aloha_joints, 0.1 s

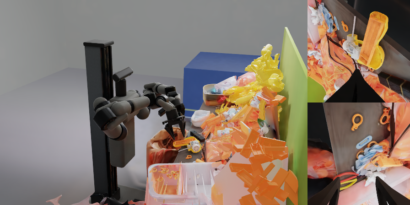R joints 38 130 113 -144 28 68 -93, 415 -143 129, 39 -19 -90, 92 13 37, 49. L joints 59 96 114 -149 30 -13 -50, 362 64 108, 49 -60 -63, -23 61 -76, 0. Torso joints 313. Base. Camera 872 -1564 847, -36 87 -34, 92 38 0
[1.034, 1.675, 1.993, -2.604, 0.528, -0.232, -0.877, 0.00, 0.667, 2.269, 1.965, -2.512, 0.495, 1.186, -1.622, 0.54, 0.313, 0.000, 0.000, 0.000]

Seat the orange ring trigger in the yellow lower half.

[1.034, 1.675, 1.992, -2.604, 0.528, -0.232, -0.875, 0.00, 0.691, 2.385, 1.964, -2.421, 0.525, 1.327, -1.588, 0.48, 0.313, 0.000, 0.000, 0.000]
